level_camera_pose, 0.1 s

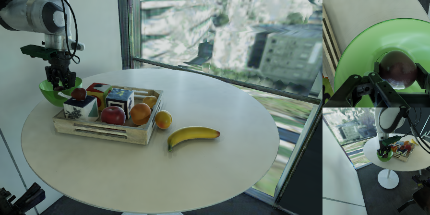R -378 353 709, -9 98 -17, -88 0 47, 55. Camera 398, 2 50 87, 100 -3 0
R405588427491598483412500547055

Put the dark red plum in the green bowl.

R405593426492599485412500548015
